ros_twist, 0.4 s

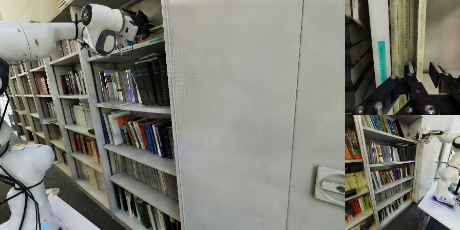R 601 -214 866, 100 -4 2, -2 0 100, 29. Camera -116 -828 621, 78 58 -22, 58 -81 -9

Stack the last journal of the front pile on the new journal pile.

twist: {linear: {x: -0.115, y: 0.024, z: -0.008}, angular: {x: 0.00, y: 0.00, z: 0.00}}
gripper: {position: 0.029}
